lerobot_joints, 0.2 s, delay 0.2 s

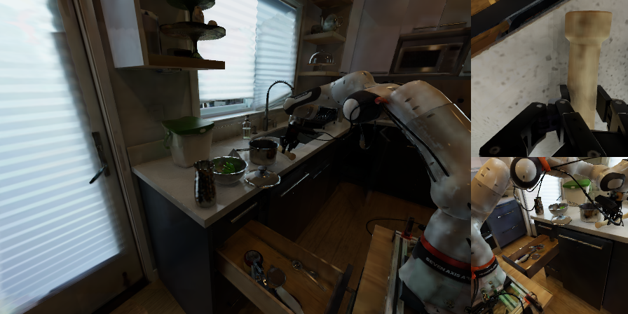R joints -26 47 -12 -66 25 110 -14, 666 -365 35, 13 21 -97, 47 85 25, 32. Camera 172 651 443, 62 -69 -38, -74 -67 1
{"j1.pos": -25.8, "j2.pos": 47.3, "j3.pos": -11.8, "j4.pos": -65.6, "j5.pos": 24.9, "j6.pos": 110.3, "j7.pos": -14.2, "grip.pos": 36}

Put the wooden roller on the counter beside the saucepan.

{"j1.pos": -25.8, "j2.pos": 49.2, "j3.pos": -11.5, "j4.pos": -63.6, "j5.pos": 24.6, "j6.pos": 110.0, "j7.pos": -12.2, "grip.pos": 61}
